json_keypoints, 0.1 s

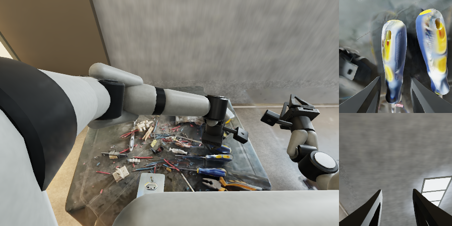R 498 -367 170, 98 -17 10, -10 0 99, 38. L 417 -103 17, -6 -10 -99, -93 37 1, 36. Base. Camera 63 61 567, 69 0 -72, -1 -100 -1
{"right": {"points": [380.2, -346.7, 157.9, 500.8, -366.8, 141.0, 495.0, -366.9, 198.5]}, "left": {"points": [424.2, -91.1, 136.3, 391.4, -92.9, 17.5, 443.5, -113.7, 16.7]}, "base": [0.0, 0.0, 0.000]}

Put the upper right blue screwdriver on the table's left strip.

{"right": {"points": [380.1, -346.8, 157.9, 500.8, -366.7, 140.9, 494.9, -366.9, 199.0]}, "left": {"points": [423.9, -92.1, 136.4, 407.7, -101.0, 17.4, 426.2, -108.6, 17.1]}}
